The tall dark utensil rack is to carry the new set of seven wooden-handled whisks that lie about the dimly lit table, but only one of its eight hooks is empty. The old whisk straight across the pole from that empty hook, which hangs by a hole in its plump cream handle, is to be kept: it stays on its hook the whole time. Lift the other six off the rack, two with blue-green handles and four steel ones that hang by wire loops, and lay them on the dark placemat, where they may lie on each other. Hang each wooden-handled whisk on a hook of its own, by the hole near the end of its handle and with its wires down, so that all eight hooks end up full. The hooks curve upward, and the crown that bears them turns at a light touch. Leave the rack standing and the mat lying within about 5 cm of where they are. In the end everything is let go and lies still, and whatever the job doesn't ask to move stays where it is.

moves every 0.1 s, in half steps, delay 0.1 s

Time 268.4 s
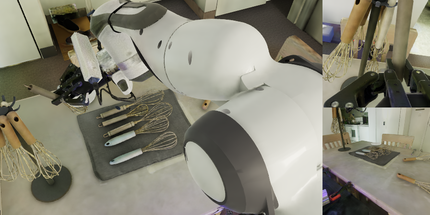C551 R426646377415548476463481591018e533565296

R570524547505502477490
R574540547505504471490
R571556542507506468490
R564570534508506466490
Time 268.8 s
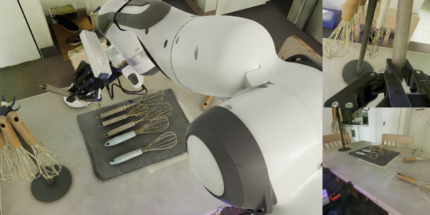C551 R437651383422559478461483590018e533565297

R541554522506504475490
R537560517506504473490
R541568516505506471490
R548580518508506466490
